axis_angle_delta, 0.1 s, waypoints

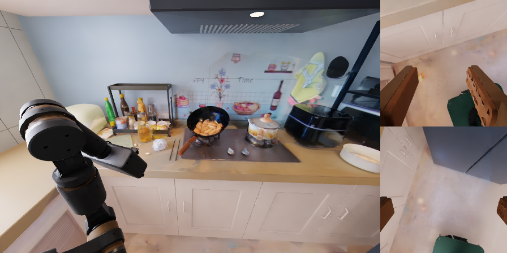R 296 -662 335, 11 -40 -91, -96 -26 0, 72. L 488 179 203, 44 -16 -88, -34 -94 0, 32. Base. Head 0 27. Camera 178 -1 526, 89 0 -45, 0 -100 0

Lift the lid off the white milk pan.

right position: 0.0 0.0 0.0
left position: 0.0 0.0 0.0; rotation: -0.12 -0.38 -0.92 0.2; gripper: 3.2
base: 0.5 0.0 0.2
head: 0.0 -0.1
